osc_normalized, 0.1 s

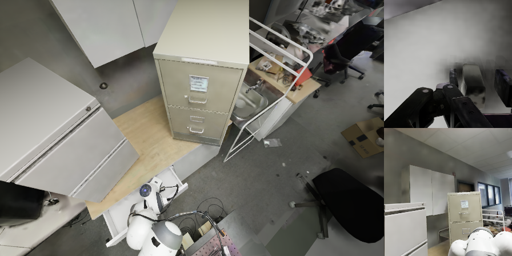R 595 89 -108, 12 -9 -99, 27 96 -6, 44. Camera 284 -8 1178, 42 -28 -86, -55 -83 0

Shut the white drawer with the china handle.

[-0.002, -0.001, -0.001, 0.000, 0.000, 0.000, 0.00]
